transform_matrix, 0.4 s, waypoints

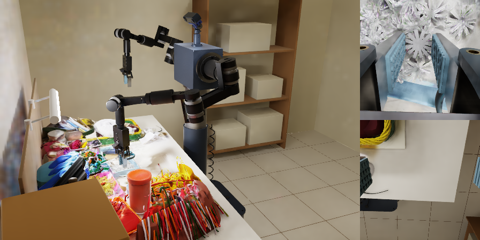R 379 -424 285, 4 1 -100, 4 -100 0, 84. L 571 236 38, 0 0 -100, 33 -95 0, 25. Base. Camera 881 1853 872, -34 -87 -34, -93 36 0
right matrix: 0.999 0.037 0.036 0.379 0.037 -0.999 0.005 -0.424 0.036 -0.004 -0.999 0.285; gripper: 0.084
left matrix: 0.945 0.326 -0.004 0.571 0.326 -0.945 0.000 0.236 -0.003 -0.001 -1.000 0.038; gripper: 0.025
base: 0.000 0.000 0.000

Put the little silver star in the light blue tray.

right matrix: 0.999 0.035 0.035 0.379 0.035 -0.999 0.006 -0.424 0.036 -0.005 -0.999 0.285
left matrix: 0.946 0.326 -0.003 0.571 0.326 -0.946 0.000 0.236 -0.003 -0.001 -1.000 0.034; gripper: 0.044
